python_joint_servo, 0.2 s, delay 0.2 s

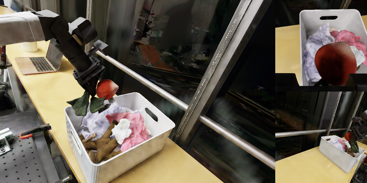R joints 11 119 131 -65 14 11, 482 56 253, 61 -14 -78, -11 -99 9, 29. Camera 281 -387 560, 62 62 -49, 77 -60 22
arm.servo_j([0.184, 2.085, 2.285, -1.142, 0.248, 0.186])
arm.gripper.move(0.029)

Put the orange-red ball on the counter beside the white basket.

arm.servo_j([0.308, 2.034, 2.337, -1.044, 0.314, -0.044])
arm.gripper.move(0.000)
